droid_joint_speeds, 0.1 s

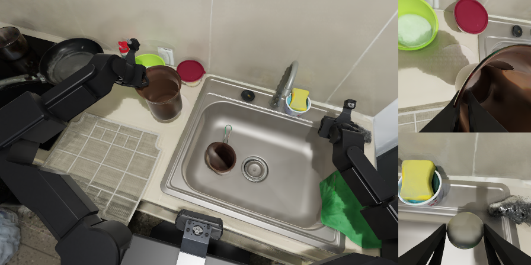R joints -76 60 76 -98 -81 -38 44, 681 -365 122, 75 -2 -66, -2 -100 0, 48. L joints 107 -59 -92 98 112 34 -64, 618 288 229, 45 -30 -84, -13 -96 27, 9. Torso joints 60. Base. Camera 151 -13 860, 45 11 -88, 24 -97 0

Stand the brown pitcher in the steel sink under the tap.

[0.00, 0.10, -0.19, -0.38, 0.14, -0.08, 0.19, 0.59, 0.00, 0.11, 0.05, 0.30, 0.03, 0.11, 0.08, 1.00, 0.000, 0.000, 0.000, 0.00]
